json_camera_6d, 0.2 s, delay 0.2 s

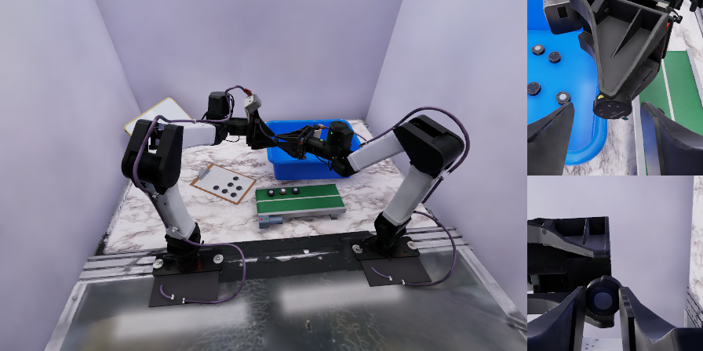R 58 -119 837, -87 -37 33, -7 76 65, 27. L 28 -126 826, 99 2 13, 8 67 -74, 53. Camera 710, 0 -73 -68
{"right": {"position": [0.058, -0.119, 0.837], "rotation": [0.490, -0.540, 0.684, -0.072, 0.757, 0.649], "gripper": 0.027}, "left": {"position": [0.028, -0.126, 0.826], "rotation": [0.102, -0.742, -0.662, 0.084, 0.670, -0.738], "gripper": 0.053}}

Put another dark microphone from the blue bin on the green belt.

{"right": {"position": [0.062, -0.122, 0.835], "rotation": [0.490, -0.544, 0.681, -0.082, 0.749, 0.657], "gripper": 0.015}, "left": {"position": [0.016, -0.125, 0.819], "rotation": [0.102, -0.743, -0.662, 0.071, 0.669, -0.740], "gripper": 0.056}}
